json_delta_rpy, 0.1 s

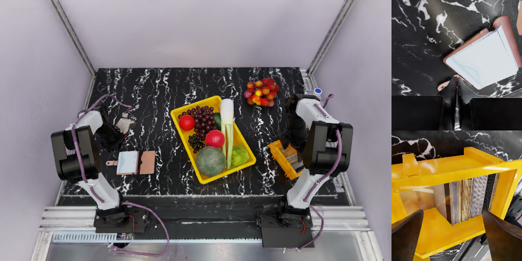R 242 -372 72, -25 -37 -89, -82 -41 40, 81. L 255 362 33, 1 -19 -98, -54 -83 15, 0. Camera -172 14 963, 50 1 -86, 0 -100 -1

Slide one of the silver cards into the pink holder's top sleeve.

{"right": {"position": {"x": -3.5, "y": -0.9, "z": -2.2}, "grip": 0.93}}
